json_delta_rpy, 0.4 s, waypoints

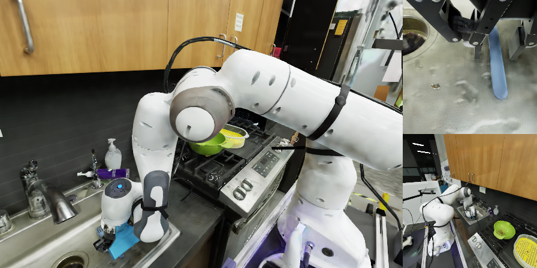R 525 308 13, 26 0 -97, 0 -100 0, 40. Camera 0 515 727, 56 -72 -41, -76 -64 9

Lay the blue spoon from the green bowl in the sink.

{"arm": {"position": {"x": -4.1, "y": 0.6, "z": 120.0}, "rotation": {"roll": 0.2, "pitch": -0.4, "yaw": 0.8}}}
